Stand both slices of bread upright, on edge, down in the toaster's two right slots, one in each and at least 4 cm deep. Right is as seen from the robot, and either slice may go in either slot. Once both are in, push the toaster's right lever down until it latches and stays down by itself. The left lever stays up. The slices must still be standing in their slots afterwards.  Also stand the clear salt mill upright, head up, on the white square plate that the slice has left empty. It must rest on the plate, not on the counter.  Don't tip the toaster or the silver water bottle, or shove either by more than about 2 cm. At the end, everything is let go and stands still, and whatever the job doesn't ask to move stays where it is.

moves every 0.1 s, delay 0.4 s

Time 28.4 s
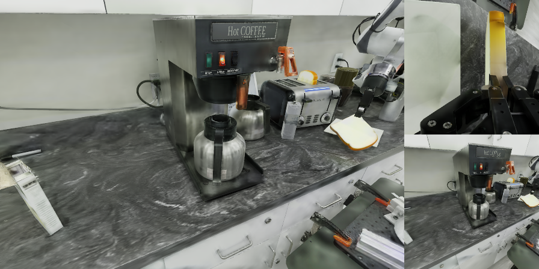C529 R650578424448568449453427450010e644467367

R503501495499500496490
R503501496499500497490
R502500498
hold
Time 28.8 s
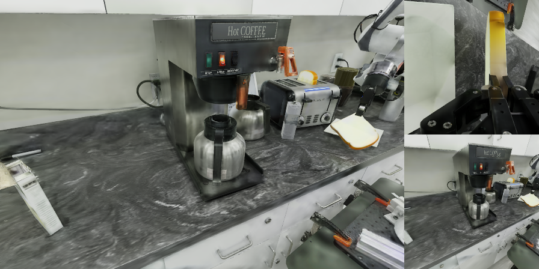C529 R649577422447568449453427450010e644466365

hold
hold
R500502501
R500502501
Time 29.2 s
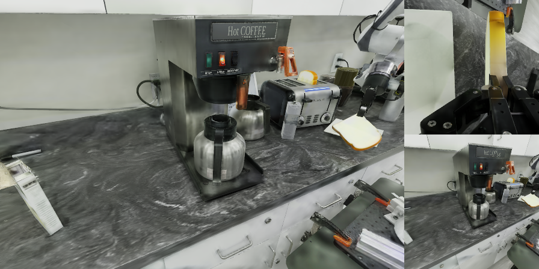C529 R650577421449569448452427451010e644466365

R500502501
hold
hold
hold
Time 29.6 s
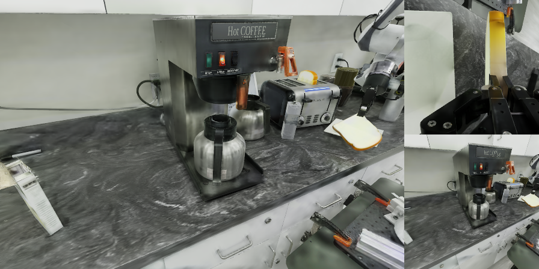C529 R650577421449569448451428451010e644466364

hold
R501494502502501497490
R501489504504502494490
R502473508509505487490
R502459510513508481490
R502442513519511474490
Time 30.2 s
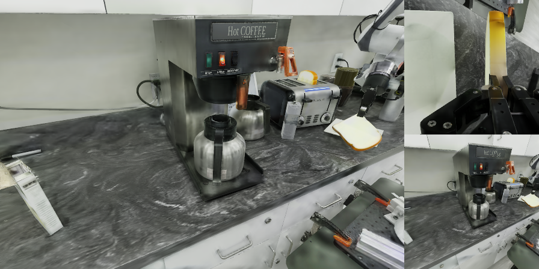C529 R650577421450570449451428451010e644465364

R501430514523513469490
R499424514526514470490
R498422513528515471490
R496425515532515478490
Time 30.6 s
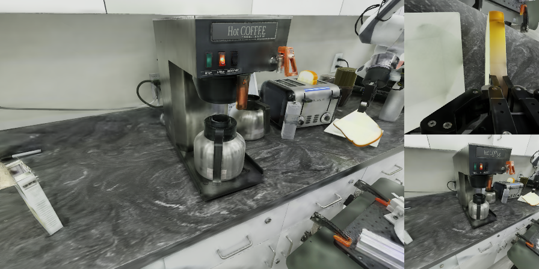C529 R652572426459580456439440448010e644461355

R497428518535514483490
R496430520539513491490
R497432522541512496490
R496441526540511501490
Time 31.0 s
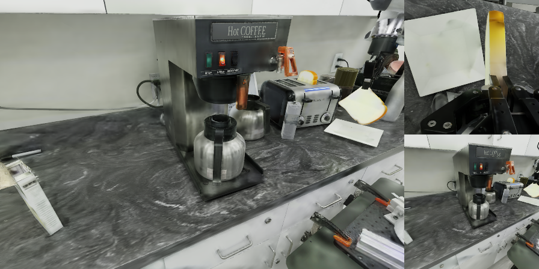C529 R654549433485597484418478447010e648455329

R494451530538510503490
R488472540533508507490
R483490550528507509490
R478510561523506513490
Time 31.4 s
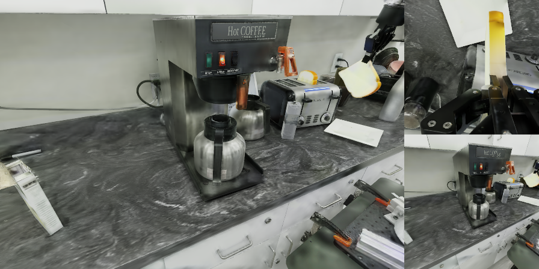C529 R652526442495596526411507456010e653457306

R473522570519505516490
R475528572515504516490
R480529571513503513490
R488524559509502508490
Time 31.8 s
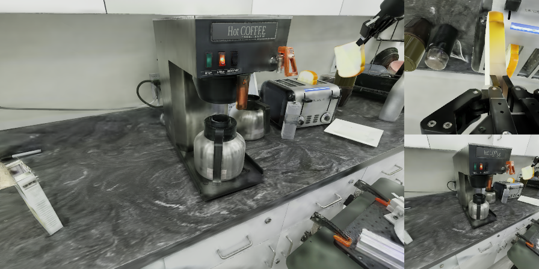C529 R647515454491579560407514467010e655459298

R493516548507502504490
R499506534504501500490
R503499523502500498490
R506496516501500497490
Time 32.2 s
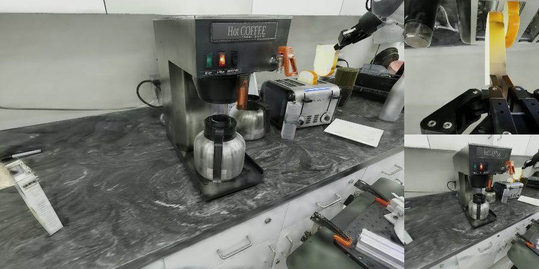C529 R638521471479564574404501473010e658457312

R507495512501500497490
R506497511501500497490
R505498510501499497490
R504499509500500497490
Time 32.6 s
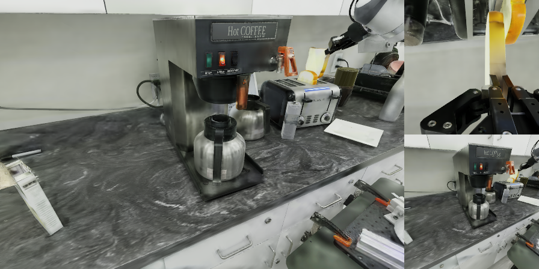C529 R635525478478560577403497474010e660456323

R502500507
R501501505
R500502502
hold
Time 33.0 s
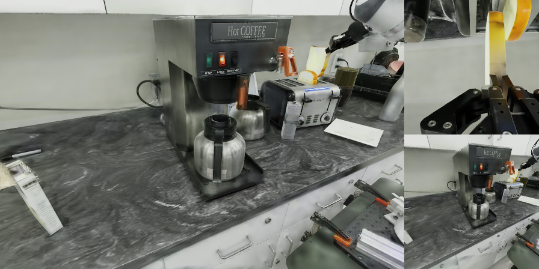C529 R636524479478560577403499474010e659456324

R499500498
R499499497
R500499497
R500500497
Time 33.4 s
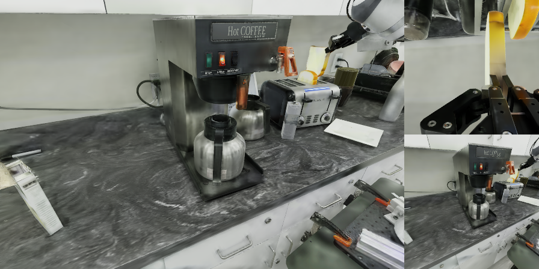C529 R637524481480560577403501475010e658456326

R500500497
R499500498
R499499498
R499499498
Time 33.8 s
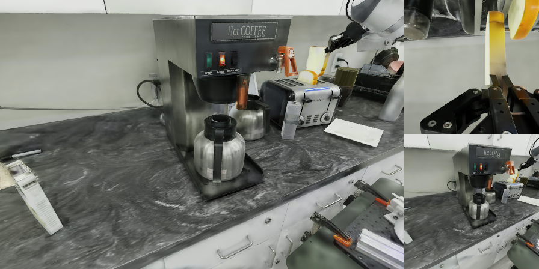C529 R637524481480560577403501475010e657456326

R499499498
R499499498
hold
hold
